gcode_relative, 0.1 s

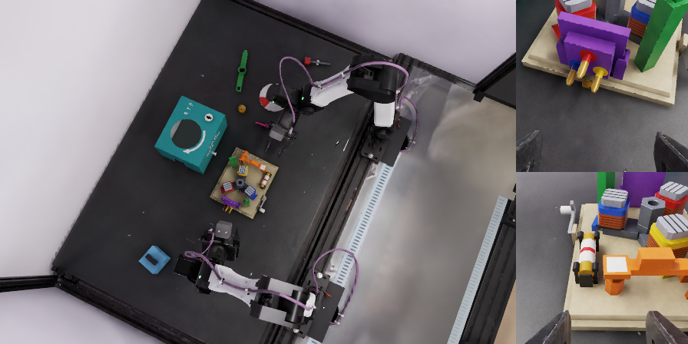R 299 -76 61, 2 93 -37, 100 -1 3, 40. L 324 216 66, 16 -78 -60, -97 -24 6, 62. Camera 192 275 1369, 9 -20 -98, -90 -43 0

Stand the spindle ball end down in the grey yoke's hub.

T1 G91 G1 X0.0 Y0.0 Z0.0 A0.0 B0.0 C0.0 S39.7
T2 G91 G1 X-2.8 Y7.9 Z-1.2 A0.6 B0.3 C3.7 S60.9
